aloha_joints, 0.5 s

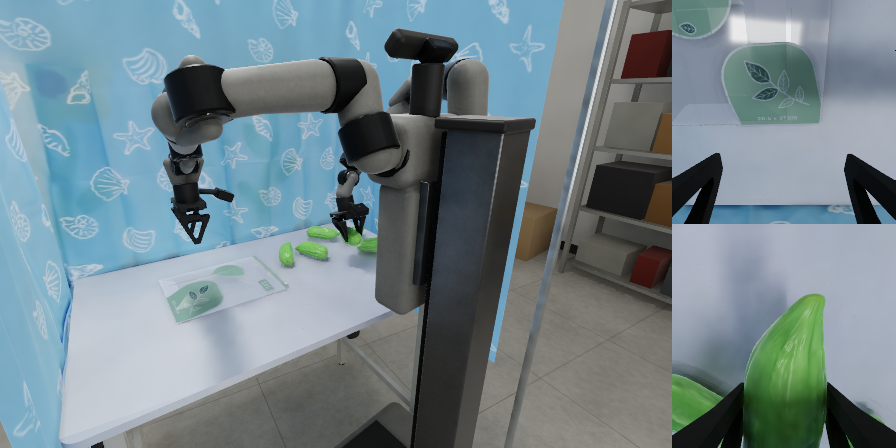R joints -87 28 -111 -80 -7 -37 -50, 325 -128 100, -29 -4 -96, 22 97 -11, 47. L joints -63 77 -66 -104 -3 10 -71, 410 343 201, -1 -1 -100, -99 12 1, 79. Camera -454 592 530, 72 -60 -34, -64 -77 0
[-1.107, 1.337, -1.147, -1.821, -0.055, 0.180, -1.237, 0.87, -1.522, 0.494, -1.941, -1.396, -0.114, -0.645, -0.877, 0.52]

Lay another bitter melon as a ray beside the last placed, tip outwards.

[-1.107, 1.337, -1.147, -1.821, -0.055, 0.180, -1.237, 0.88, -1.367, 0.422, -1.953, -1.288, -0.357, -0.696, -0.756, 0.04]
